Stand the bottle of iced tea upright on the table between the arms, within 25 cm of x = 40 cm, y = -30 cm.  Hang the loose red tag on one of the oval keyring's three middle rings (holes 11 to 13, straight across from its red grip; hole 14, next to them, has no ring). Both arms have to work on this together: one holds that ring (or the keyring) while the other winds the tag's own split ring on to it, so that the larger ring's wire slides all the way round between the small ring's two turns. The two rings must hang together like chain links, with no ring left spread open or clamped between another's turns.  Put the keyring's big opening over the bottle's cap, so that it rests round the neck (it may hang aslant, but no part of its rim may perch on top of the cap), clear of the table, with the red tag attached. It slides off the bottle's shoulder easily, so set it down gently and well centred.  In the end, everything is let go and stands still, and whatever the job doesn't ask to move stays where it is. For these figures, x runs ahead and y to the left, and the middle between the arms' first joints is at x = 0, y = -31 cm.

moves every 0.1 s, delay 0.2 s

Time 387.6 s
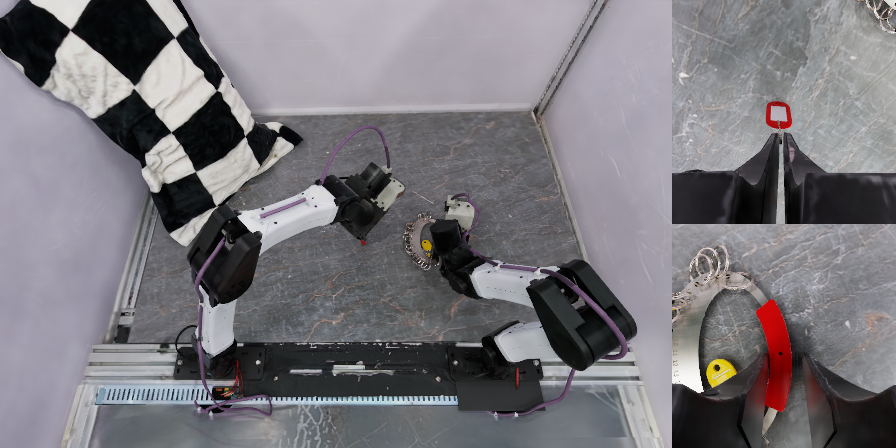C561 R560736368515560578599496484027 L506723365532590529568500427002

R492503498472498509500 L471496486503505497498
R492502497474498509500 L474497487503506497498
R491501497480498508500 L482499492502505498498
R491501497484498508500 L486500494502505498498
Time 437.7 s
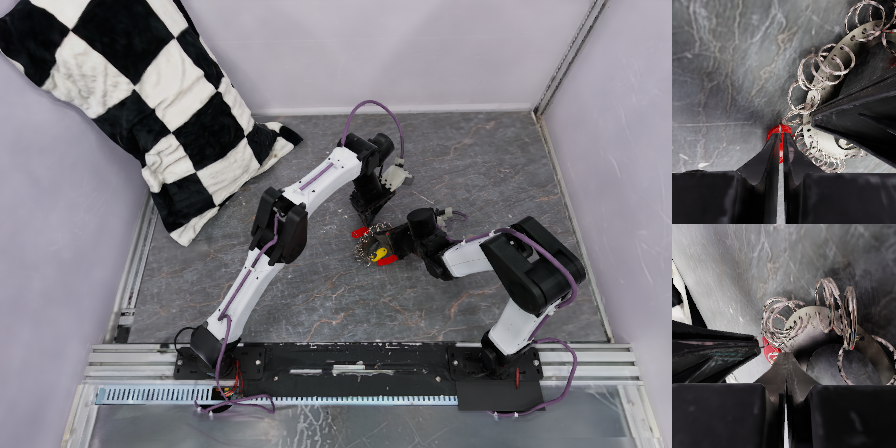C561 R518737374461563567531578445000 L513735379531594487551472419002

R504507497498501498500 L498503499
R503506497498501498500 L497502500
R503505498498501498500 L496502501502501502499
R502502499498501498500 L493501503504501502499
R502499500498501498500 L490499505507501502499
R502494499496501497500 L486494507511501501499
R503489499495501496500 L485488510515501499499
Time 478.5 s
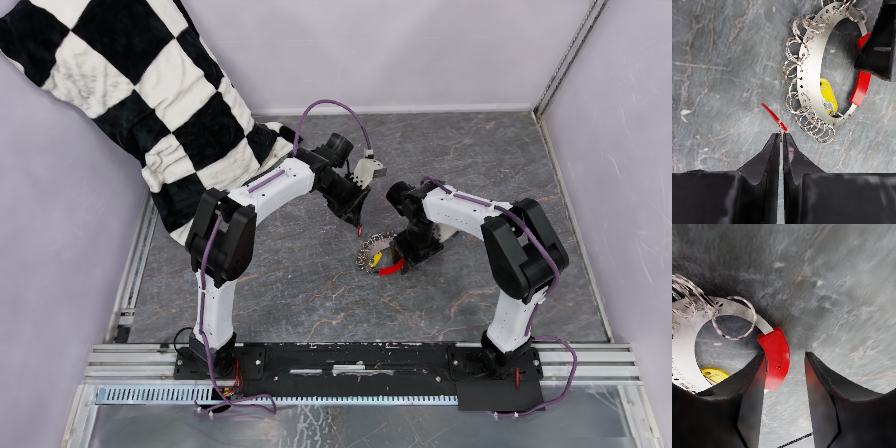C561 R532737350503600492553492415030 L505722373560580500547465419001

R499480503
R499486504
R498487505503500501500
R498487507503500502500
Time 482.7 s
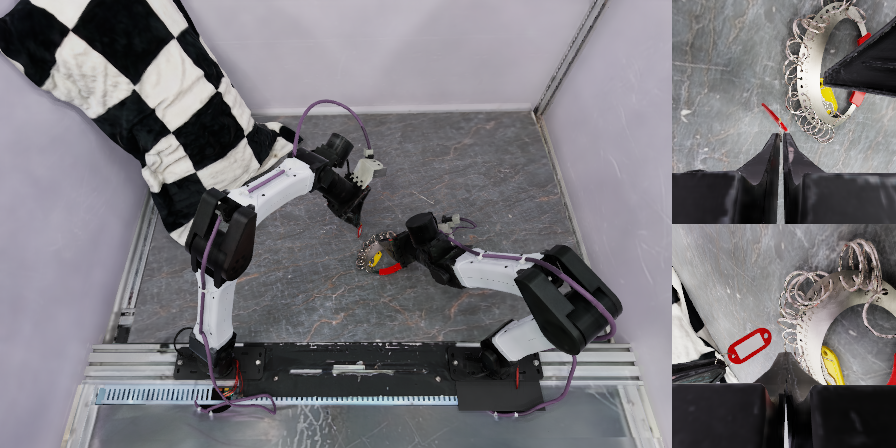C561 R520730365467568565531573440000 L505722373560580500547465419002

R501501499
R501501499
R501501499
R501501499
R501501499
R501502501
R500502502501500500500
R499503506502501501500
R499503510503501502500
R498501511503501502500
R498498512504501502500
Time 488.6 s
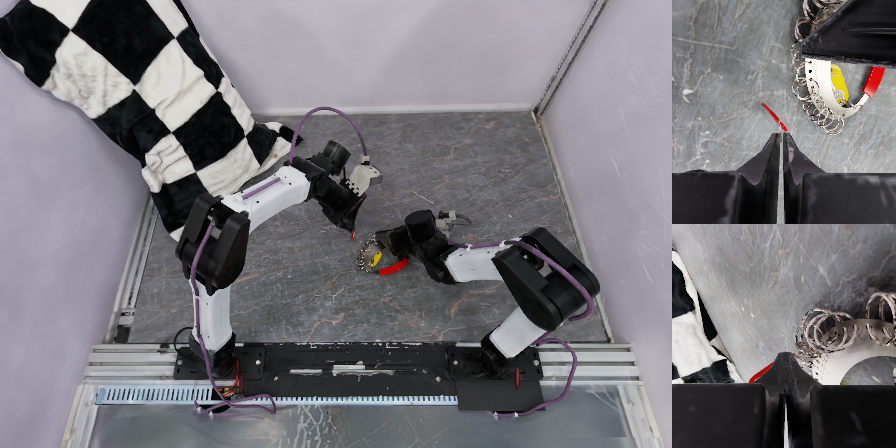C561 R519733372466563570528578444000 L502723371555583507551473418002

L511514505503496511499
L513516507502496512499
L511522506499496513499
L508526501497496514499
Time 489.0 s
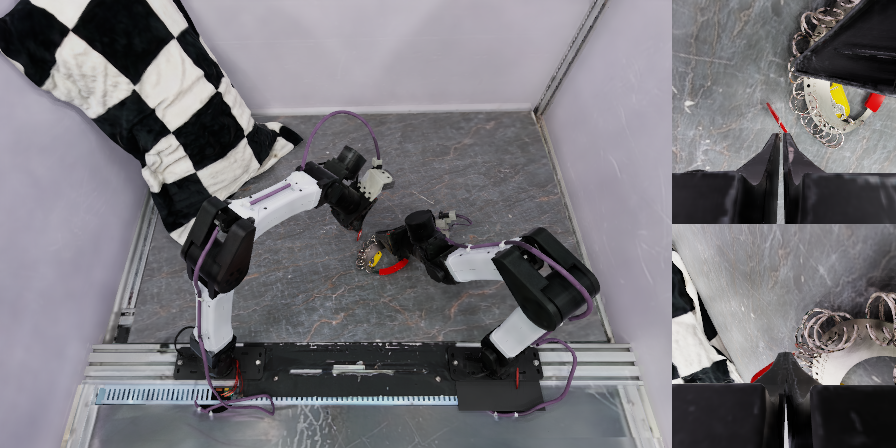C561 R519733372466563570528578444000 L507723371549586514552484416002

L502524499496497512499
L499524498496497512499
L497524497496497511499
L497524497496497511499
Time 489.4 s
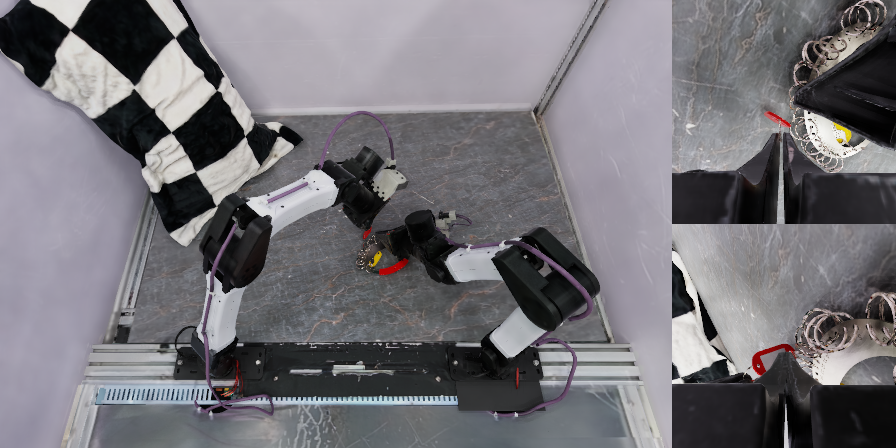C561 R519733372466563570528578444000 L511726373543589516554488417002

L499523497496498510499
L500521497497499509499
L500520498497499508499
L499520498497499508499
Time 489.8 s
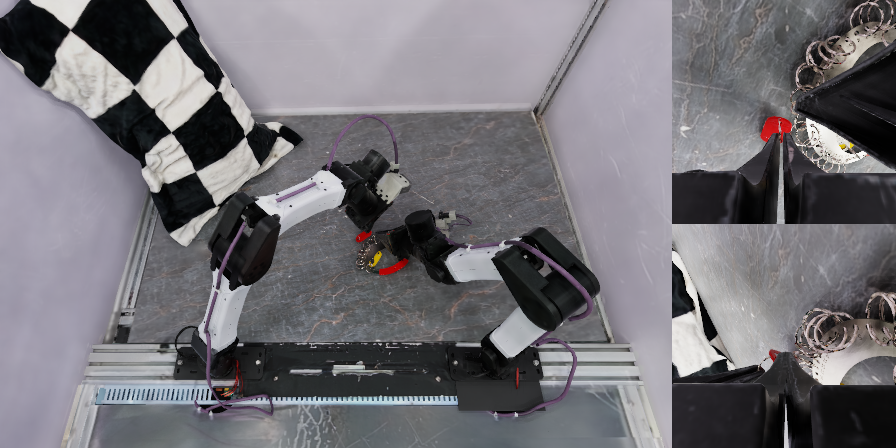C561 R519733372466563570528578444000 L512729373538591515556490418002

L499520498497499508499
L498517498498499507499
L497516497498499506499
L496514497498499506499
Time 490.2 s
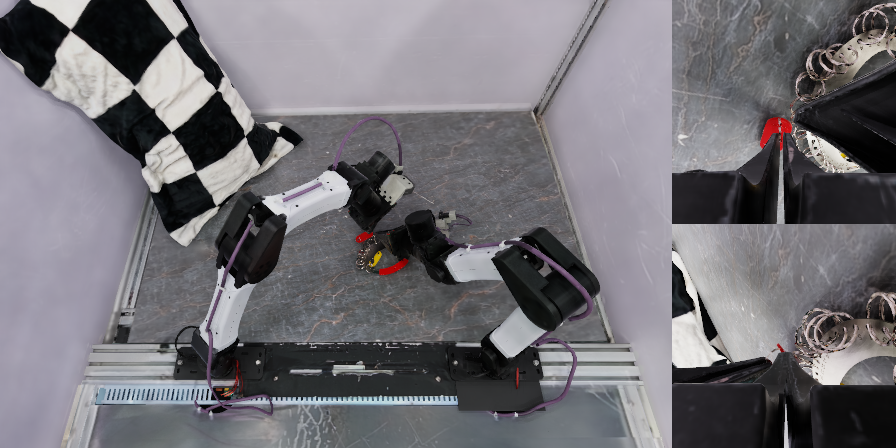C561 R519733372466563570528578444000 L513731373536592515556492418002

L496514497497499506499
L496513497497499505499
L496513497497499505499
L496513497498499505499
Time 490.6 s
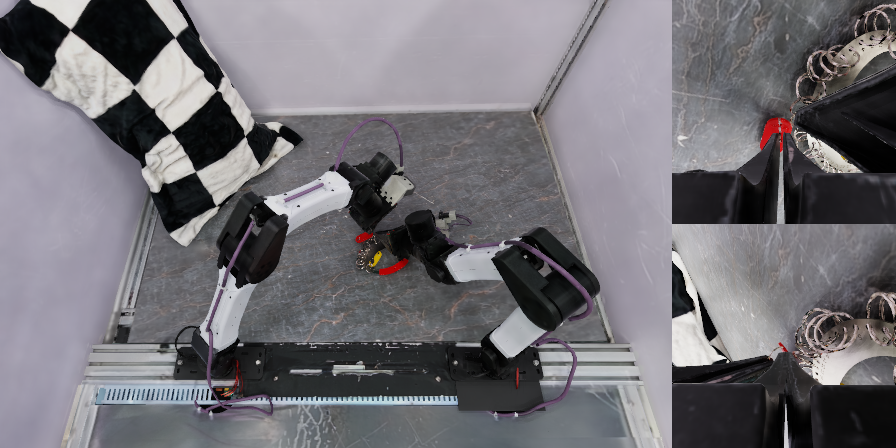C561 R519733372466563570528578444000 L513731373535593515556493418001

L497509497498499504499
L499503499
hold
hold
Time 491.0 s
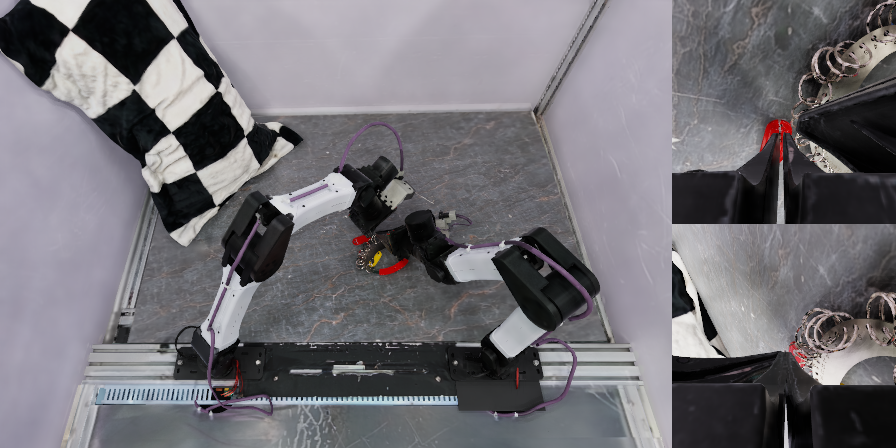C561 R519733372466563570528578444000 L512735372531594513557493418002

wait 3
L501500500
L502500499
L503500499
L504500499
L505500498
L505501498
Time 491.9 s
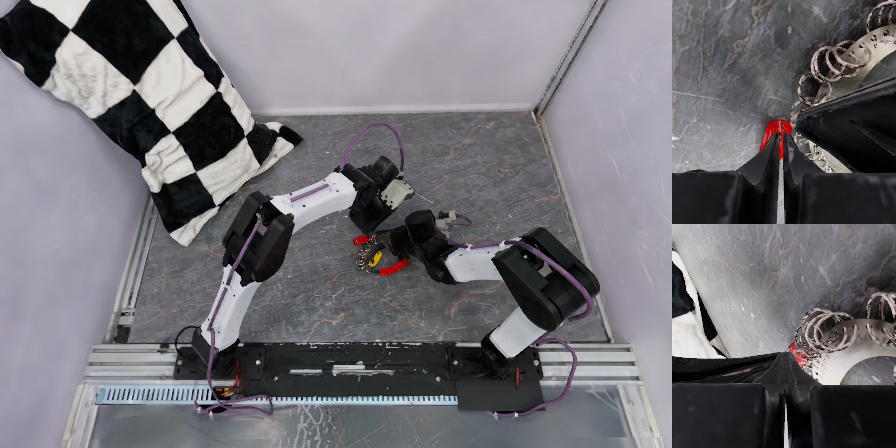C561 R519733372466563570528578444000 L512735372530594513558493419002

L504501498
L502501499
hold
hold
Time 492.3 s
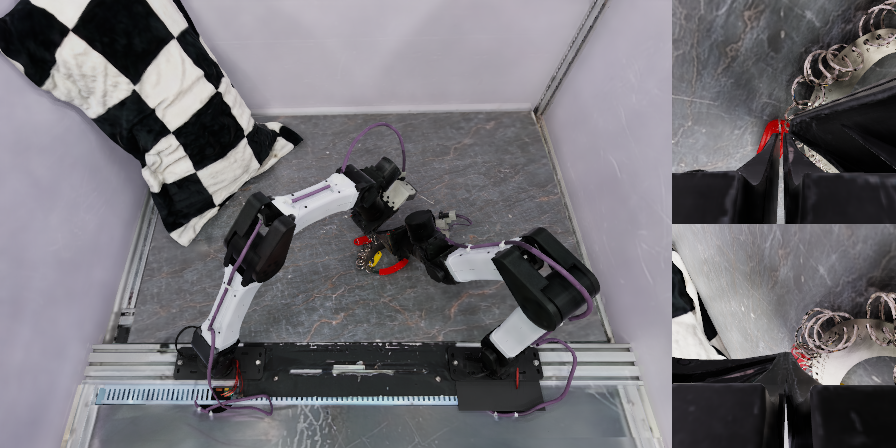C561 R519733372466563570528578444000 L514735372530594513557493418001

hold
L502500499
L502500498
L503500497
L503500497
L503500498
L503500498
L503500498
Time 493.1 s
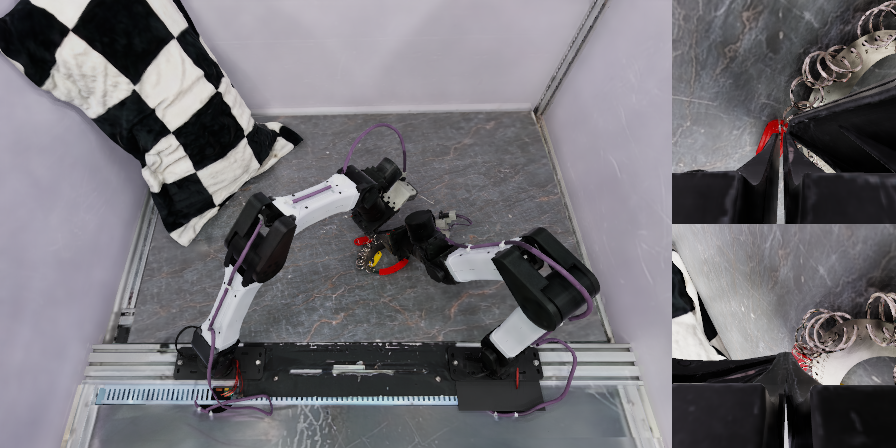C561 R519733372466563570528578444000 L514735371530595514558494419001

L503500498
L502500498
L502500498
L502500498
L502500498
L502500498
L502500498
L502500498
L501500499
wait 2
L501499498
L501498497
L501497497
L501495496
L501495496
L500495497
L500496497
L499496498
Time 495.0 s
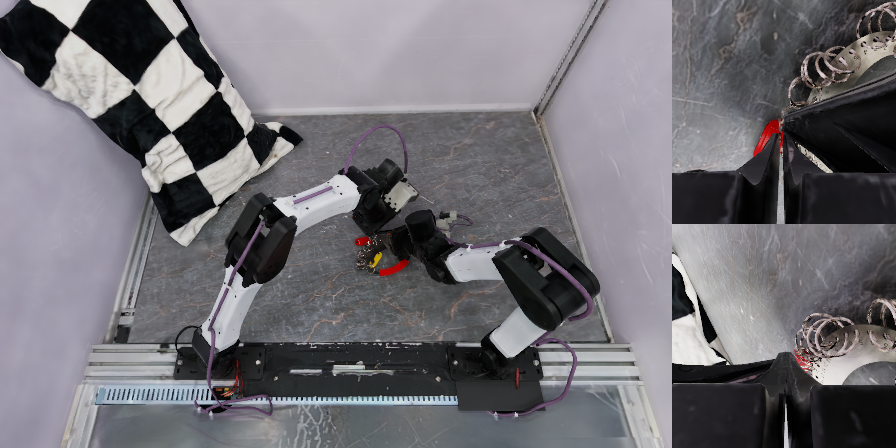C561 R520733372467563570528578443000 L514735371530595514558494418001

L499496498
L499495498
L499496498
L499496498
L499496498
L499496498
L499496498
L499496499
L500496500
L500497501
L500497501
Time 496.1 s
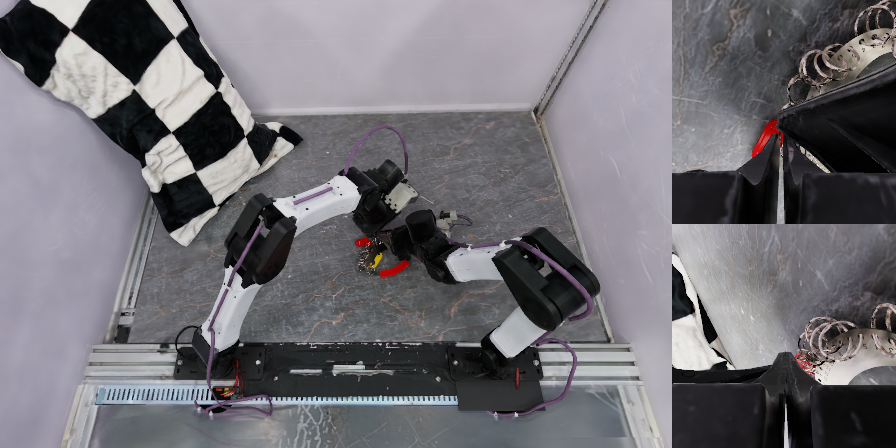C561 R520733372467563570528578443000 L514735370530595513557493418001

L500498501
L500498502
L500499502
L500499502
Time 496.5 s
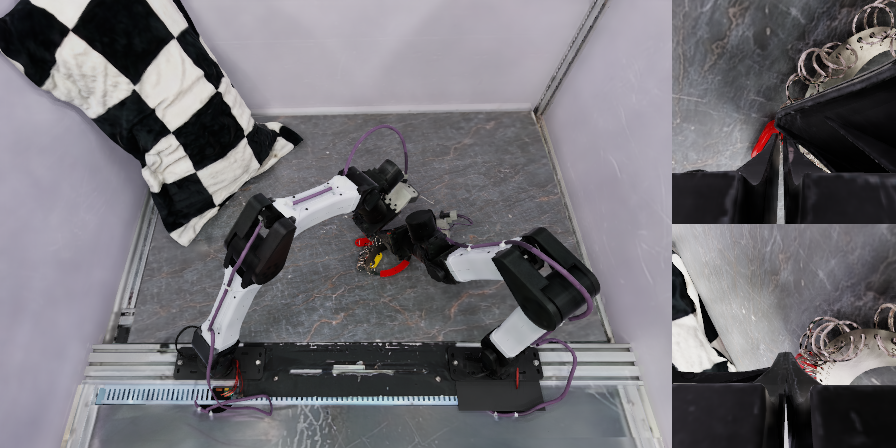C561 R519733373466563570527578444000 L514734370530595513557493418001

L500499502
L500499502
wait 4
R501501498
R501501496
R502501495
R503502493
R503502493
R503501494
R502499495
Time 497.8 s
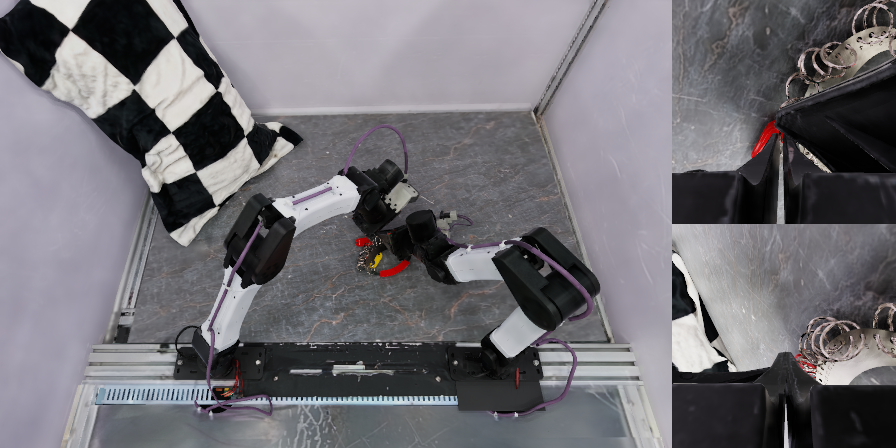C561 R520733372466563570527578444000 L514734370530595513557493418001

R501499496
R501499496
R501498496
R501499496
R501499498
R501501499
